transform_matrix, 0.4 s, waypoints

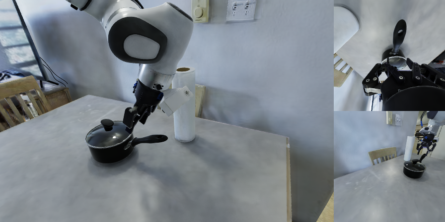R 618 -126 143, -8 45 -89, -100 -2 8, 64. Camera 270 -463 434, 75 47 -46, 50 -87 -7
matrix: -0.022 -0.997 -0.079 0.618 -0.891 -0.016 0.454 -0.126 -0.454 0.080 -0.887 0.143; gripper: 0.064

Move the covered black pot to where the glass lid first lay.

matrix: -0.030 -0.996 -0.079 0.618 -0.880 -0.011 0.474 -0.128 -0.473 0.083 -0.877 0.061; gripper: 0.063
